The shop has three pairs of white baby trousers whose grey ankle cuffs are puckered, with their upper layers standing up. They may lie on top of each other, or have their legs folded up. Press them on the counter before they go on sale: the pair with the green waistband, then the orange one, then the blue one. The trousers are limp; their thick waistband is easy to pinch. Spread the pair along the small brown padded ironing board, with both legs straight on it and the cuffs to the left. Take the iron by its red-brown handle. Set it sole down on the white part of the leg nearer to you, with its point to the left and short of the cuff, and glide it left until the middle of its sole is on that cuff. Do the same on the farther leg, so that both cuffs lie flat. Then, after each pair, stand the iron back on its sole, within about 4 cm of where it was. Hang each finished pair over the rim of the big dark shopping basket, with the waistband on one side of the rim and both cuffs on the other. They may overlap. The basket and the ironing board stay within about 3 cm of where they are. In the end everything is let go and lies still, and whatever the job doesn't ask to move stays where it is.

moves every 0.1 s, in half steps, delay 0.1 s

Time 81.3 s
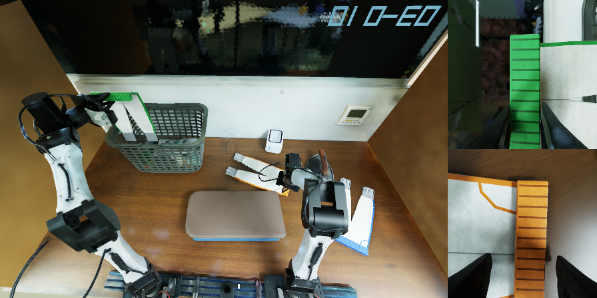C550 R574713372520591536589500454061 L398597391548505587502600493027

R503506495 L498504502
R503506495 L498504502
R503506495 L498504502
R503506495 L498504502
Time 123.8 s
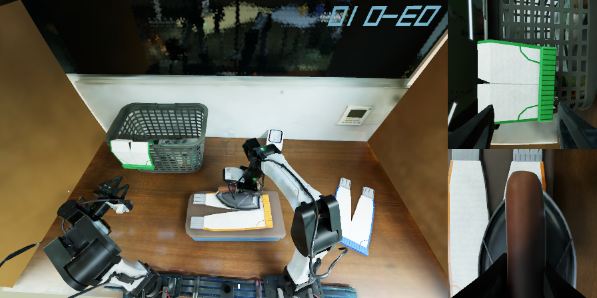C550 R506677342458591500505502600029 L394667349542504591502600494058

R504496499
R502492500
R502492500
R502492500
R502492500
R489494498
R477496496502504500490
R473512497
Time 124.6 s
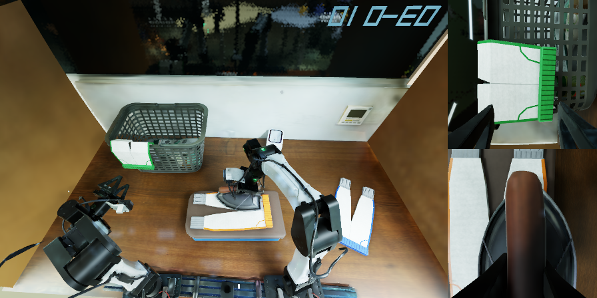C550 R506678342458591501505502600029 L394667349542504591502600494058

R474526492
R482536487
R489540486
R490530488
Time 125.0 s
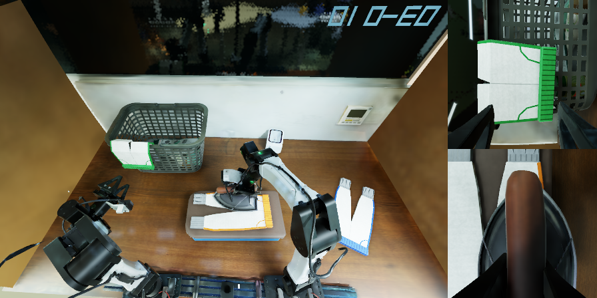C550 R503681343457590503506500600029 L394667349542504591502600494058

R490530488497502492490
R478530490495500493490
R468530489495500493490
R458530489495498493490
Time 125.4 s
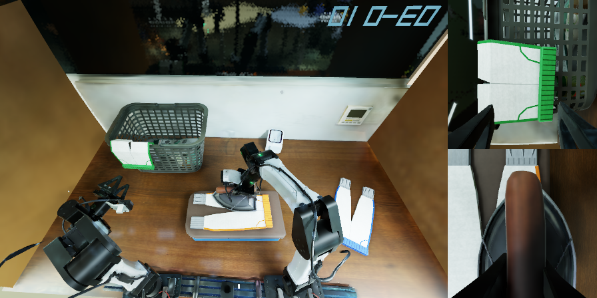C550 R502681343456590505508499600029 L394667349542504591502600494058

R454530490495498493490
R456530493492498491490
R459528497492500491490
R462528501492502491490
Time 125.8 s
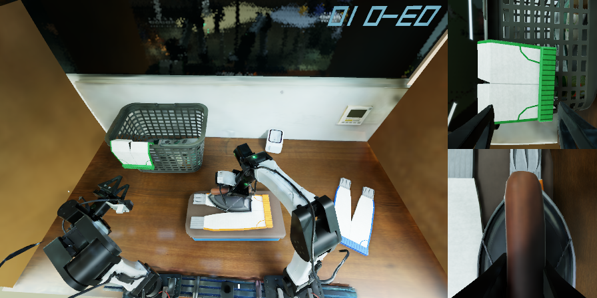C550 R497681341456590505507498600029 L394667349542504591502600494058

R460526505495500493490
R461526507497500492490
R461524511497500492490
R459524511496500490490
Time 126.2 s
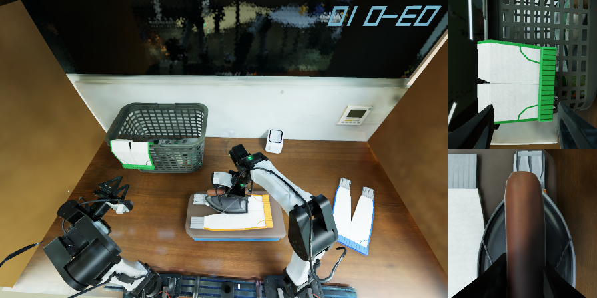C550 R493681340455589503507500600029 L394667349542504591502600494058

R455524512498500490490
R449522511498500490490
R443522512498502490490
R437522513499502492490
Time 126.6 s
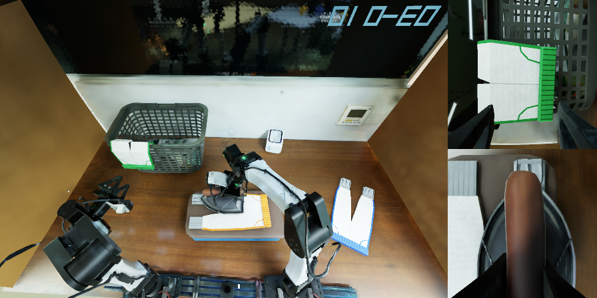C550 R487681341456590503506500600029 L394667349542504591502600494058

R437520511499502492490
R437520511499502492490
R437520513499502492490
R437518513499502492490
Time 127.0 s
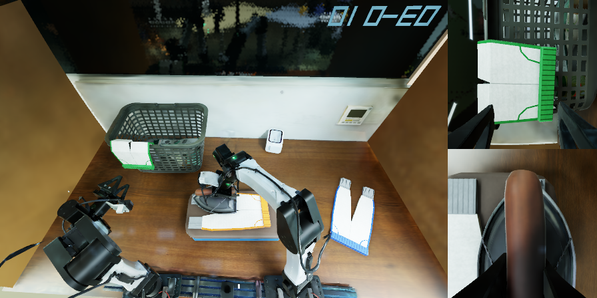C550 R479682341456590502506500600029 L394667349542504591502600494058

R437518511499504492490
R437518509499504494490
R436518507501504494490
R436516507501504492490
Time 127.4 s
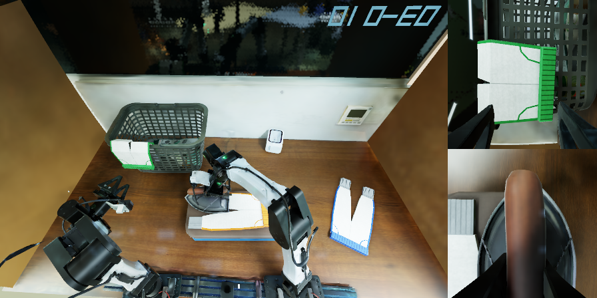C550 R472681342456590502506500600029 L394667349542504591502600494058

R434516507501502492490
R439514509501502494490
R443514508501504494490
R457506508501504494490
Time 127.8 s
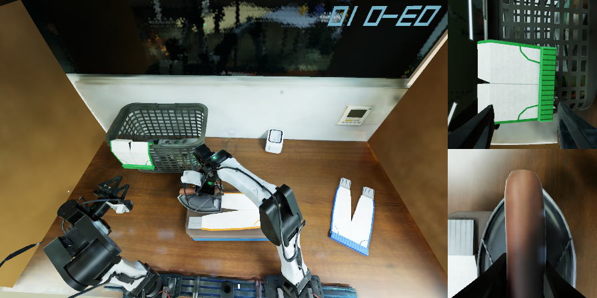C550 R465681342457590502505501600029 L394667349542504591502600494058

R465496508501504494490
R481468509503502493490
R496442511503502495490
R498428514508502499490
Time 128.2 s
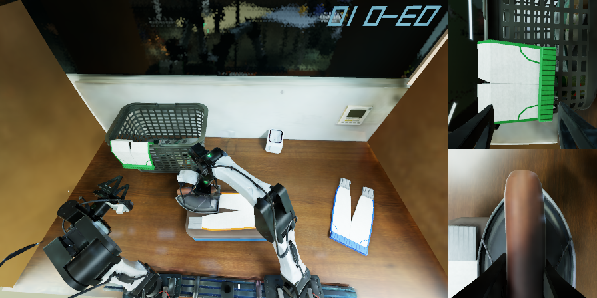C550 R463681342461592498506505600029 L394667349542504591502600494058

R509416527513502506490
R521412537516502507490
R537418536513502506490
R557428539513506504490 L510498496497498496500
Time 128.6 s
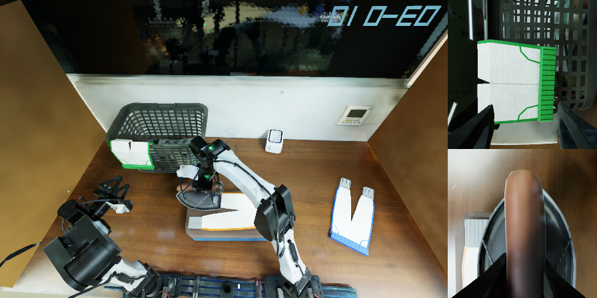C550 R466671341461592497506506600029 L394667349542504591502600494058

R564436544515508504490 L517496495495494495500
R570432539515510504490 L523496494493492493500
R553430525515508505490 L521494494495492495500
R553432525517514507490 L534494494490490490500
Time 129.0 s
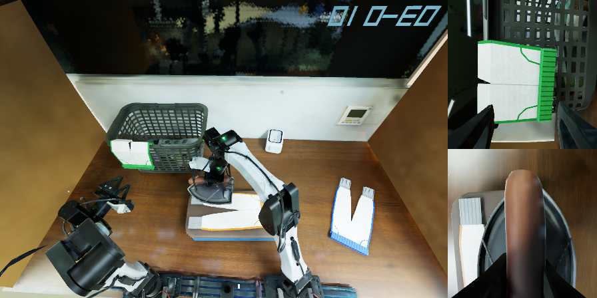C550 R478669347463593497512508599029 L396666348540505592504600493058

R559434526520520509490 L545496492485486482500
R575440524520528509490 L555490488483482483500
R567452515515526504490 L539492493485482486500
R573468514508528501490 L535494494485480486500
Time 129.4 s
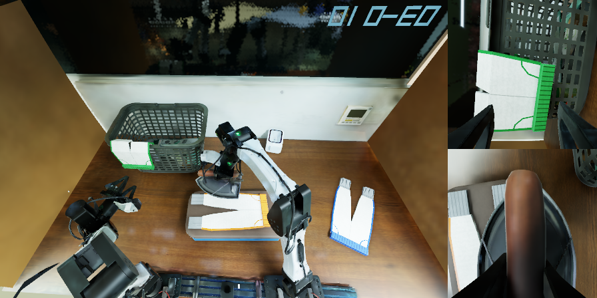C550 R487664352460592505521504598029 L403664347536509593511598486058

R574478518506530499490 L539498493483478483500
R580482519506534501490 L549496489480476481500
R562476516508528501490 L529496493487480486500
R564470517510528500490 L525498494487478486500
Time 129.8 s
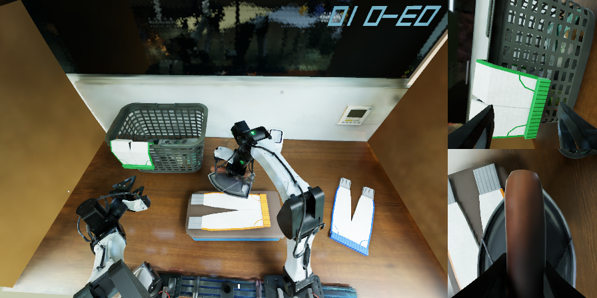C550 R499666356462592510535505593029 L412662345530515594519596479058

R568468519510530500490 L533508492480476479500
R579472521510534500490 L547500488480476479500
R564474517510528500490 L525496492487478486500
R569476521510528498490 L521498494487474486500
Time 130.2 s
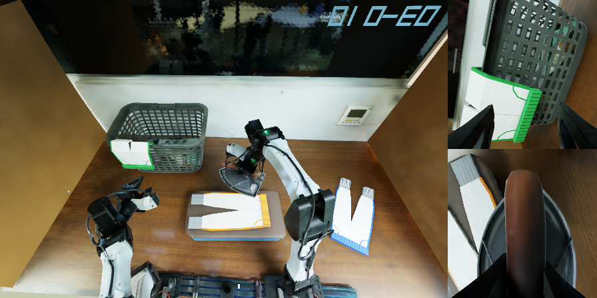C550 R512665360464592517550504586029 L421661344524522595529591471058

R570478520510530498490 L529502493483474483500
R579478523508534499490 L541492491484472480500
R564476517508528499490 L517482495492474487500
R566474519510530496490 L518480497494470487500
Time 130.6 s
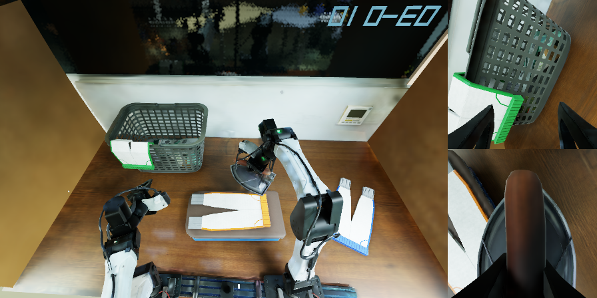C550 R521666363467592520560504580029 L429664342520531593537585464058

R569476521510530496490 L532484495491470485500
R579476525510534496490 L549490491489470482500
R566476519510528496490 L522482496495470485500
R570478520509530494490 L518480497495464485500
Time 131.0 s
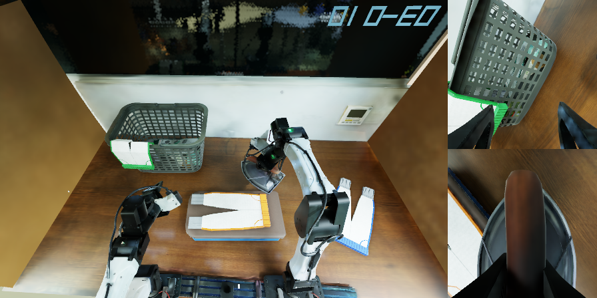C550 R532667367470592525571504570029 L439665340517538591544580459058

R573482522507532495490 L530486495493464483500
R582484526508536497490 L548490494491466481500
R567484523507528495490 L520486499495466485500
R570486527507530495490 L518486499495462483500
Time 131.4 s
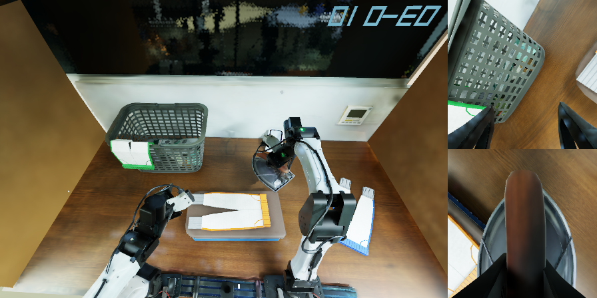C550 R544667370474592530581504559029 L449667338512544589552573456058

R574490530505532493490 L532486495495464481500
R584492538505536495490 L552486493494466477500
R569492537507530493490 L530484499499468480500
R575492546507530493490 L533480500500466478505
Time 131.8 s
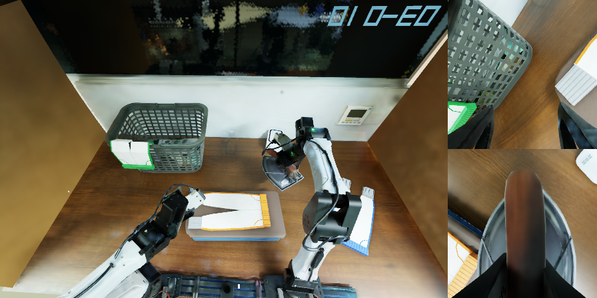C550 R556667372479592533589504545029 L459670336504554584560566455058

R582490551507532493490 L544482496498468476505
R593490555507536493490 L564484493495470472500
R577488546507530493490 L542484497500472476500
R579490543507530491490 L546484498500472474500
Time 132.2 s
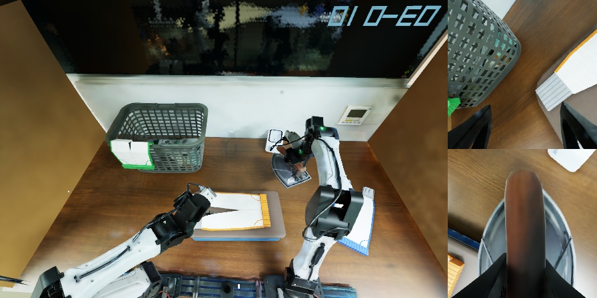C550 R565669376483592535594505534029 L466671334499559581567560457063

R583494545507532491490 L554486497496472474500
R592496549508534490490 L572490494493472473500
R582496543508530488490 L558490496498474474500
R586502542506530489490 L560490496497474472500
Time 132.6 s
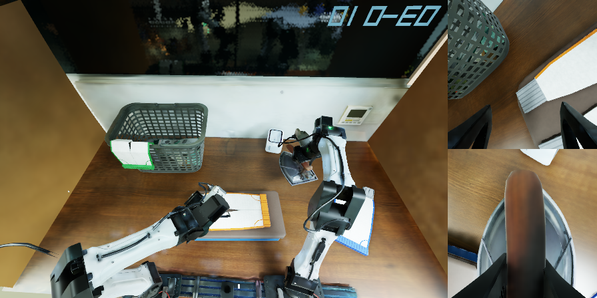C550 R576671379487592536597505522029 L476672333495565576575552460063

R588508542506530489490 L564490495496472474500
R593512547508532488490 L578494493493472473500
R580506539508526486490 L562494495496478474500
R584506538506528487490 L562496493496478474500
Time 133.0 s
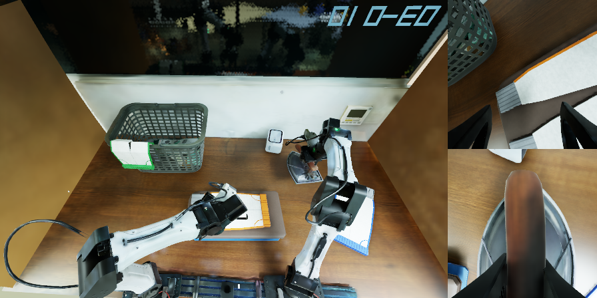C550 R587677383491592537599505510029 L486673331493570571583544465063

R588506540506528487490 L567498488492478475500
R599506544508530486490 L583504486487478474500
R586500538508526486490 L565506489490480477500
R589502535507528484490 L567506486490480475505
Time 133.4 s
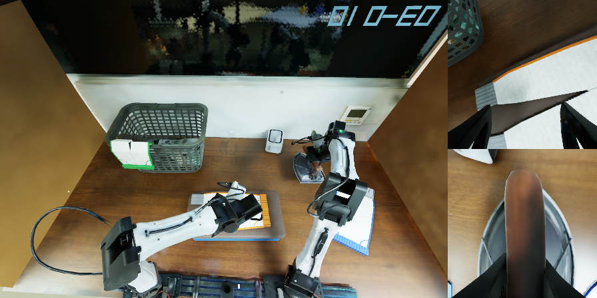C550 R597683386495593537600506500029 L496674330492575566589535472063

R594502537505530485490 L573506485488480476505
R601504541507532484490 L584508483486478476500
R585498536507528484490 L566508484488482480500
R580504527505526485490 L570508484488482478500
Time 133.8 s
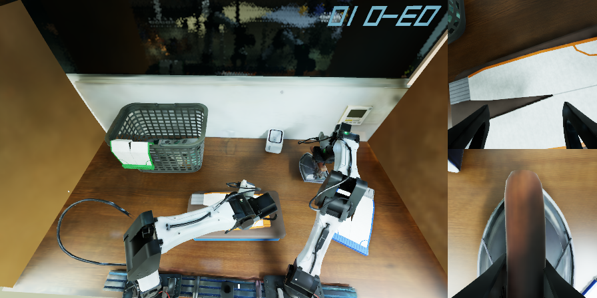C550 R607689390499593537599506489029 L507676329493580560594525478067

R575508525505524483490 L576508481486480478500
R575510532507524483490 L586512481484478476500
R564500528507520483490 L566512482489482482500
R550500522507516483490 L556510484489484484500
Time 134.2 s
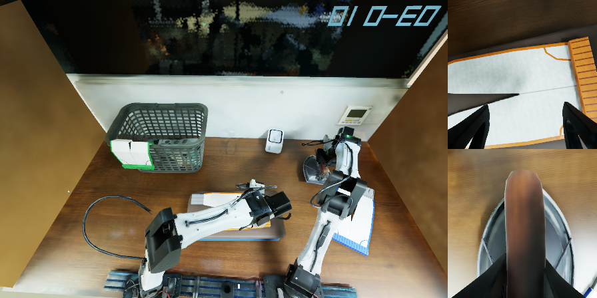C550 R614696391501593536598506481029 L518678327496585553598514486067

R540494518507514483490 L550506485489486486500
R533496517507512483490 L552506485491488485500
R525506506502510487490 L544508486492490487500
R519512495496510490490 L536508486492492491500
